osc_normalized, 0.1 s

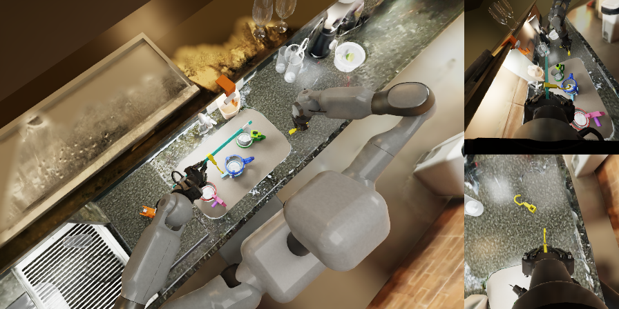R 330 -434 45, 0 -11 -99, -99 15 -2, 12. L 408 53 288, 43 -62 -66, -87 -7 -50, 12. Camera 132 133 1272, 23 -18 -96, -62 -79 0

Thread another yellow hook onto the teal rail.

[0.062, 0.064, 0.020, 0.034, -0.056, -0.016, 1.00, 0.000, 0.000, 0.000, 0.000, 0.000, 0.000, 1.00]
